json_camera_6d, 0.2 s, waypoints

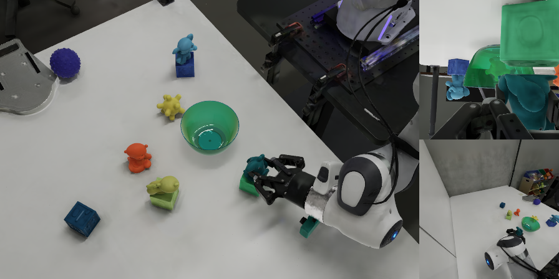R 117 66 1071, -67 -34 66, -67 65 -35, 43. Camera 1042, 0 -51 -86
{"arm": {"position": [0.117, 0.066, 1.071], "rotation": [0.310, 0.681, 0.664, -0.674, 0.650, -0.352], "gripper": 0.043}}

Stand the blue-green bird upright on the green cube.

{"arm": {"position": [0.115, 0.074, 1.082], "rotation": [0.312, 0.690, 0.654, -0.677, 0.644, -0.357], "gripper": 0.004}}
